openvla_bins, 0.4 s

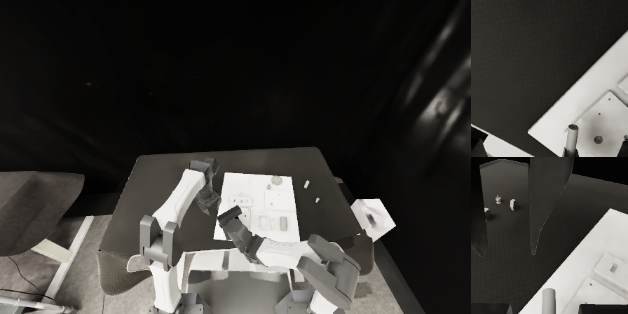R -41 297 831, -47 -27 84, 85 -40 35, 12. L -96 230 795, -3 65 76, 81 -43 40, 38. Camera 865, -2 -70 -72

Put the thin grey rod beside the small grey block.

118 131 132 129 123 125 0 127 129 127 127 127 128 129
